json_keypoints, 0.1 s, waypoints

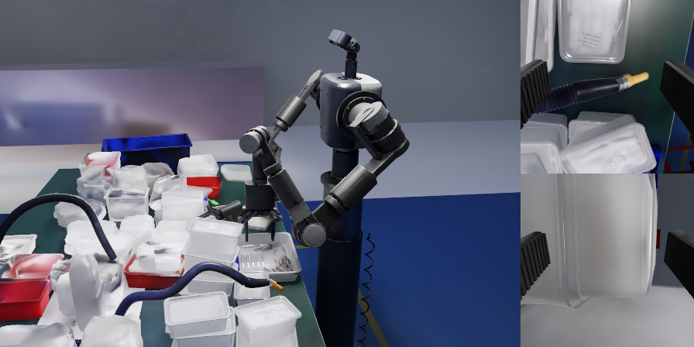R 585 83 121, 93 19 -30, 31 -3 95, 75. L 380 415 243, 1 1 -100, -100 1 -1, 73. Camera 523 1775 962, -10 -93 -34, -99 11 0
{"right": {"points": [473.0, 60.5, 157.0, 570.3, 84.1, 75.7, 599.9, 81.7, 165.7]}, "left": {"points": [379.0, 414.7, 363.2, 333.4, 415.8, 242.8, 426.7, 415.0, 243.6]}}

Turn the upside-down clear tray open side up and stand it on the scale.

{"right": {"points": [479.1, 60.9, 158.8, 576.2, 84.3, 77.2, 606.2, 81.9, 167.1]}}
